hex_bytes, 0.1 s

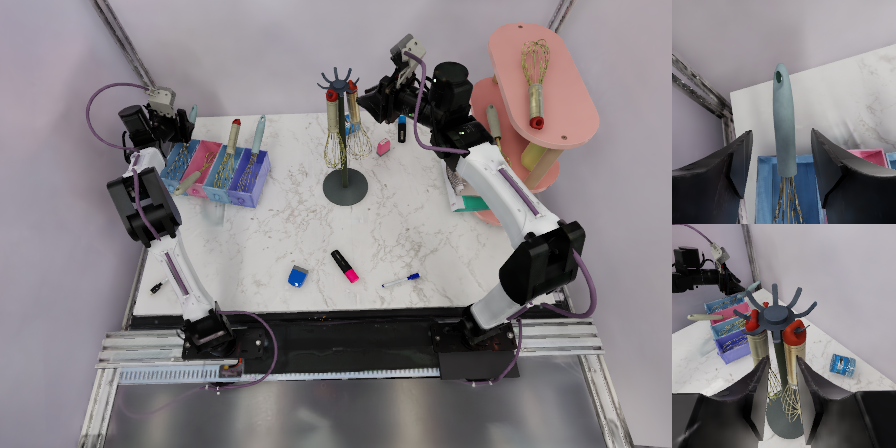R 45 555 609, -78 4 63, 63 3 78, 25. L -490 816 799, 18 29 94, 97 11 -23, 54. Camera 956, -3 88 48, 100 3 0

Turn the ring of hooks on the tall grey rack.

8067FC84980F7FE806B6C7DD7F08017D37FC78D5C7
